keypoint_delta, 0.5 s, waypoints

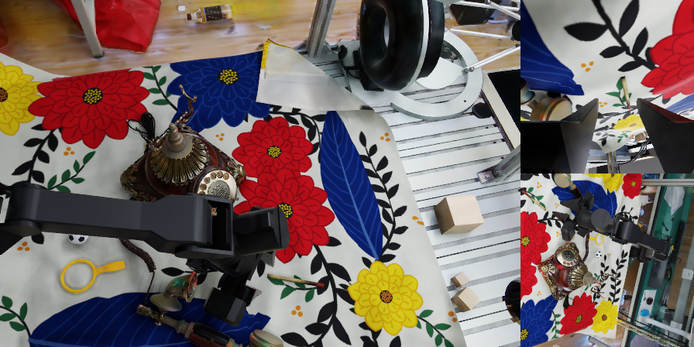R 52 752 173, 45 89 -9, 41 -12 90, 46. Camera 810, 6 90 44, 100 -6 0

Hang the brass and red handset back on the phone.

R458479457478519544542472467
